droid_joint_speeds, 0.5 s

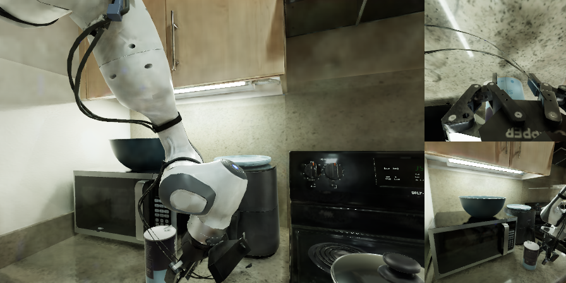R joints 9 14 -16 -142 59 141 -136, 457 12 30, 9 47 -88, -98 20 1, 56. Camera 10 -272 391, 92 38 -1, 38 -92 -2

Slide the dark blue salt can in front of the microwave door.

[0.01, 0.00, -0.01, 0.00, 0.00, 0.00, 0.00, 0.36]
